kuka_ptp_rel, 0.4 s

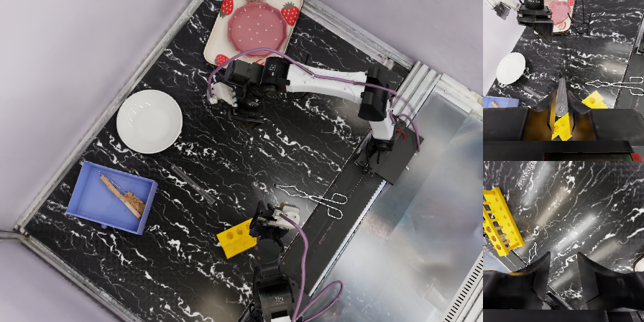R joints 22 112 104 -61 -25 -11, 365 -83 173, 14 51 -84, 65 -70 -31, 44. L joints -44 44 53 -31 14 23, 181 97 290, 48 -80 -36, -87 -41 -27, 18. Camera 162 221 1494, 11 -15 -98, -82 -58 0

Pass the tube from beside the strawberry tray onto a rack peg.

R: PTP_REL {A1 5.97, A2 5.34, A3 3.20, A4 4.10, A5 7.58, A6 16.08}
R: GRIP(44.7)
L: PTP_REL {A1 4.46, A2 2.29, A3 8.20, A4 -13.96, A5 3.43, A6 3.20}
L: GRIP(4.0)
